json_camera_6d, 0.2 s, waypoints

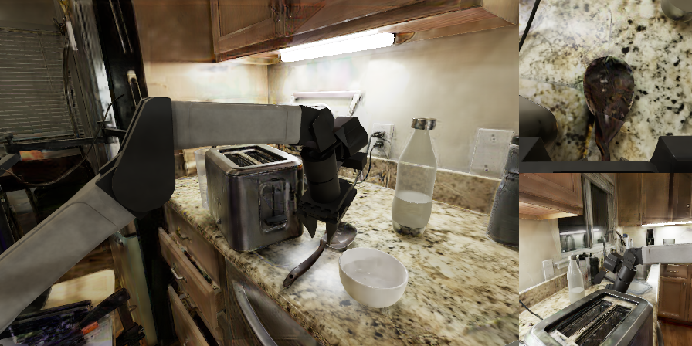R 127 131 526, 29 73 62, 77 22 -61, 36. Camera 341, -3 -95 -30
{"arm": {"position": [0.127, 0.131, 0.526], "rotation": [0.576, -0.653, 0.492, 0.765, 0.218, -0.606], "gripper": 0.036}}

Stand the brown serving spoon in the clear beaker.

{"arm": {"position": [0.133, 0.139, 0.532], "rotation": [0.581, -0.649, 0.491, 0.761, 0.219, -0.611], "gripper": 0.036}}
